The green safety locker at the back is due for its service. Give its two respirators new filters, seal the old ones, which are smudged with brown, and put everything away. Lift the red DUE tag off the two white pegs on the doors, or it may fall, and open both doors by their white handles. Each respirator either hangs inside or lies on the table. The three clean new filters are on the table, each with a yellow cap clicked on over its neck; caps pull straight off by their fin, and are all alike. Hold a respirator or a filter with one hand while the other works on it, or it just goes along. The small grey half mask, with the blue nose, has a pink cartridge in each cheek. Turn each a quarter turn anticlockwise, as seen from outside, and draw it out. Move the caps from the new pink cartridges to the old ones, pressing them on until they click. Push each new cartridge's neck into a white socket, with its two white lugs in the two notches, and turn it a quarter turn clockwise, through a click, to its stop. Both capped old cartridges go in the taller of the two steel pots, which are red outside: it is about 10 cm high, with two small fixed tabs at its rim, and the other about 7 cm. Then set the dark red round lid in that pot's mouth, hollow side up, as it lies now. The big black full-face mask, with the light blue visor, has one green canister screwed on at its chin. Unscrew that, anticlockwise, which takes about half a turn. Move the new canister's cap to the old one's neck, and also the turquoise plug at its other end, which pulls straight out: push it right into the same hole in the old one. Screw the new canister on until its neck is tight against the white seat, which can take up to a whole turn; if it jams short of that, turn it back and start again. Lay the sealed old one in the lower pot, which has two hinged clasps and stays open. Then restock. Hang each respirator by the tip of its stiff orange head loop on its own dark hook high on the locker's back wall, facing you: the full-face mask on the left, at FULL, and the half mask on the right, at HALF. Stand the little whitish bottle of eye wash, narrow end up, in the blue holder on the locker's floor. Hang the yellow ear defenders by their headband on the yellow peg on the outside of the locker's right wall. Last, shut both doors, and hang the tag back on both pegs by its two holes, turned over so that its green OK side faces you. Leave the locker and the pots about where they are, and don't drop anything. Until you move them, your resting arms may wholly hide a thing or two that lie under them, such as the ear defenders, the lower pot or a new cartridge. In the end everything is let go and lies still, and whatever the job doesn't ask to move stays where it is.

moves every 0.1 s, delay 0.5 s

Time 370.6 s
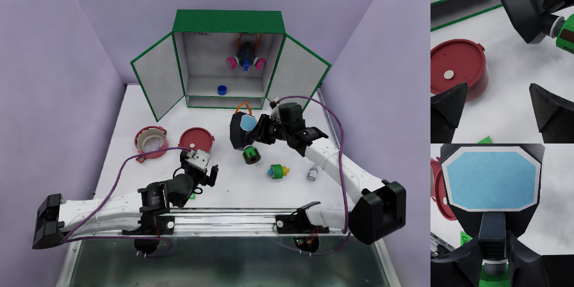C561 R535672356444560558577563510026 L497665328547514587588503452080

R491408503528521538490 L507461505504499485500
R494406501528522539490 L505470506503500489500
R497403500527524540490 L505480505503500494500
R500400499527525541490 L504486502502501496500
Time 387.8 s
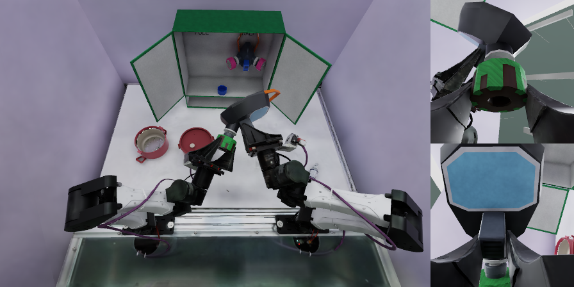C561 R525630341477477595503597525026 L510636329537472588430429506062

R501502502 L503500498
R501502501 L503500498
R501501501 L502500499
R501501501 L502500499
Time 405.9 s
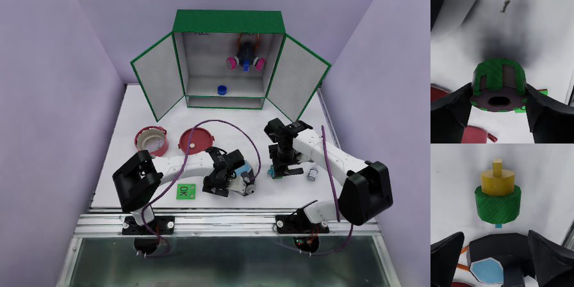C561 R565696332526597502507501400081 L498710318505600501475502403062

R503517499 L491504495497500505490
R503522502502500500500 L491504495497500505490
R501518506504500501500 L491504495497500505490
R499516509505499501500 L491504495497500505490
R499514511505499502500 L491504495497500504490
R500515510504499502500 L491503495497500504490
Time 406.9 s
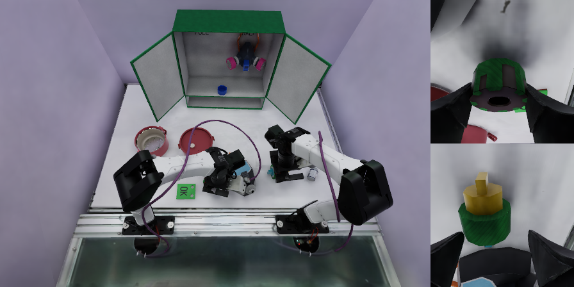C561 R568703328528596499506497400081 L498710318504600501475502403062

R498509507503497501500 L491503495497500504490
R498507507503497501500 L491503495498500504490
R498506508503497501500 L491504495498500504490
R498504508502497501500 L491504495497500504490
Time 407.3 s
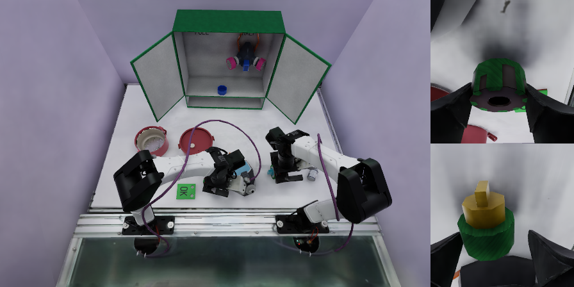C561 R569707329528596499504498400081 L498710318504600501475502403062

R498503507502497501500 L491504495497500504490
R498501506502497501500 L491504495498500504490
R497501506502497501500 L491504495498500504490
R498500505502497501500 L491504495498500504490
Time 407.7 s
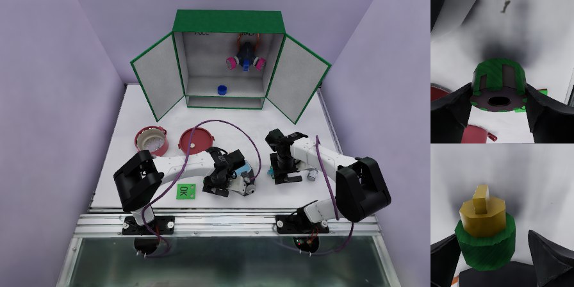C561 R569710329528596500504499400081 L498710318504600501475502403062

R498500505502497501500 L491504495497500504490
R498500505502498501500 L491504495497500504490
R498500504 L491504495497500504490
R499500502 L491504495498500504490
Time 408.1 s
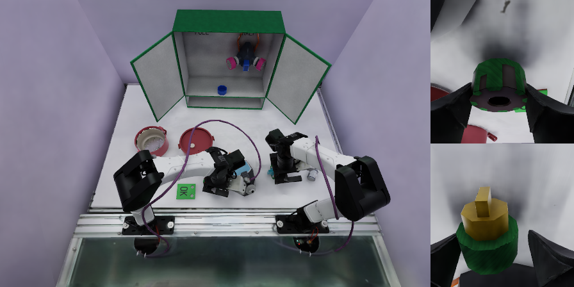C561 R569711329528596500504499400081 L498710318504600501475502403062

L491503495498500504490
L491504495497500504490
L491504495497500504490
R500500500500500500460 L491504495497500504490
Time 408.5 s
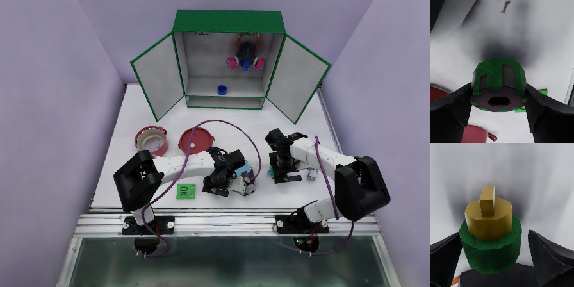C561 R569711330527596502506500400081 L498710318504600501475502403062

R500500500500500500460 L491504495498500504490
R500500500500500500460 L491503495498500504490
R500499500500500500460 L491503495497500504490
R500499500500500500460 L491504495497500504490
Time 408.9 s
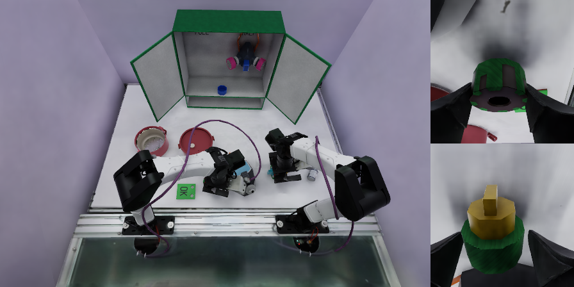C561 R569711331527596503507501400081 L498710318504600501475502403062

R500500500500500500460 L491504495497500504490
L491503495498500504490
L491504495498500504490
L491504495497500504490
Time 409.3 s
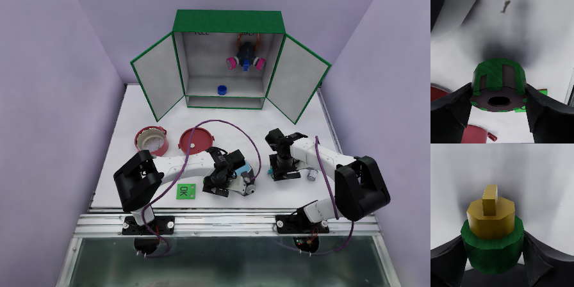C561 R569711331527596503507501400062 L498710318504600501475502403062

L491503495497500504490
L491504495497500504490
L491504495497500504490
L491504495498500504490
L491504495498500504490
L493503497498500503490
L495502498499500502490
L497501500499500500490
L499500500500500499490
L499500500500500499520
L499500499500500500520
L498500499499500500519
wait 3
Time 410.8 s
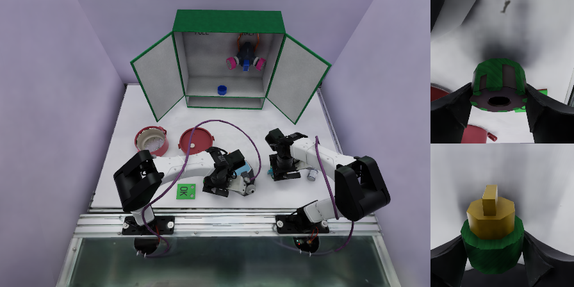C561 R569711331527596503507501400062 L498710318504600501475502403062

hold
R500494500 L500493499
R500488500 L500487499
R500475500 L500474499
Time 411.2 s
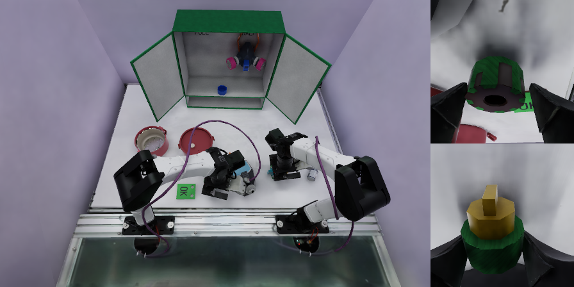C561 R569711331527596503507501400062 L497710318503600501475502403080

R499461500 L503460500
R494450503500499506490 L511446503501498492500
R490447501499498510490 L515438505502495488500
R481451495495496519490 L524433506501490480486
R471456490491493527490 L532432508499486475486
R462458489489490535490 L540432510498482470478
R455458490489489540490 L546431511497480467488
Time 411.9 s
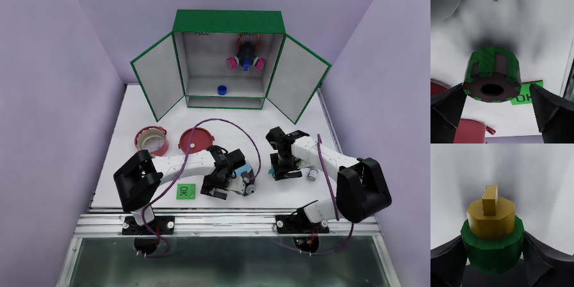C561 R569706331527596502507501400062 L496706317501600500475500403080

R450456490490488543490 L549430511497479465481
R447455491490487545490 L552428511497479462488
R450459491490488542490 L555426512499479461480
R454461493491489538490 L558424513499479459488
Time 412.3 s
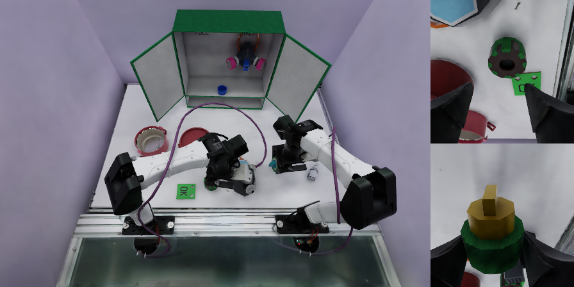C561 R566693332513599501509500400062 L504688320517598503484505401066

R464467494494492530490 L555435512500482464486
R472471496496495524490 L550447511500485469494
R480476498498497517490 L540468507500491478500
R484479500499499513490 L534483503500495484500
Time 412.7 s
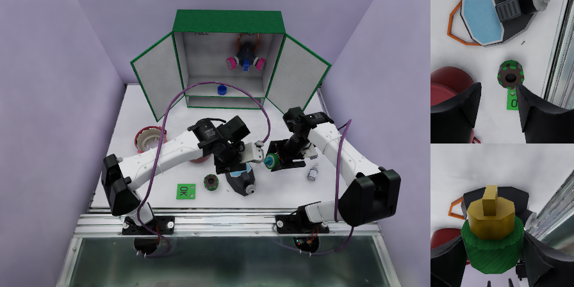C561 R556684331481598492518496402062 L516672323542591506505504400044

R486482501499500511490 L529491501501498489500
R487483502499500510490 L525498501501500492500
R488484502499500509490 L520499502501501494500
R489484502500500508490 L516497503501500494500
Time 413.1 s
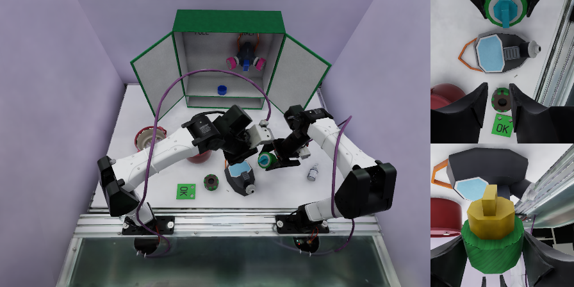C561 R549680329461591484526494404062 L528661327560579514524498403028

R490486501500500508490 L514493503502500494500
R492490499499500506490 L513491503502501493500
R495494498499500504490 L513491503503501493500
R497497499 L513491503503501493500
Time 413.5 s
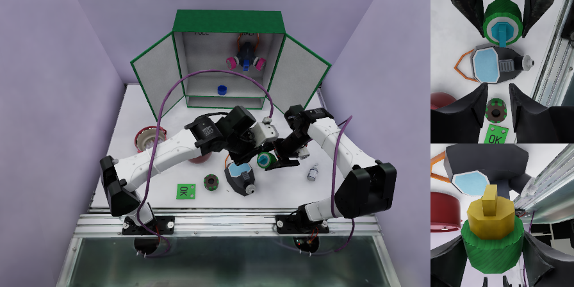C561 R548679329459590483527495404062 L532660326564575515527496404028

R498499500 L512491502502501494500
L509492501502501495500
L506494500501501497500
L503496501
